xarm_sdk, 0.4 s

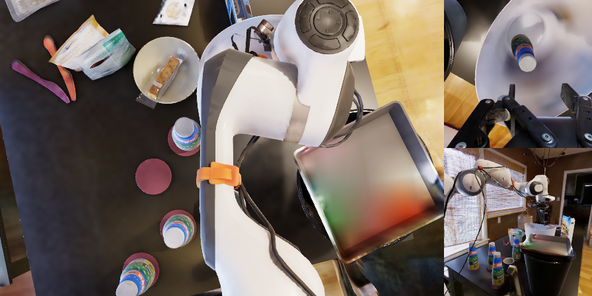R 739 -170 347, 14 -5 -99, 64 77 5, 62. Camera 519 -25 1153, 8 -3 -100, -2 -100 3
arm.set_servo_cartesian([739.3, -170.3, 347.0, 177.0, 8.2, 139.8])
arm.set_gripper_position(626)

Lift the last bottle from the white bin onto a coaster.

arm.set_servo_cartesian([745.1, -170.4, 339.6, 176.1, 7.1, 139.3])
arm.set_gripper_position(631)
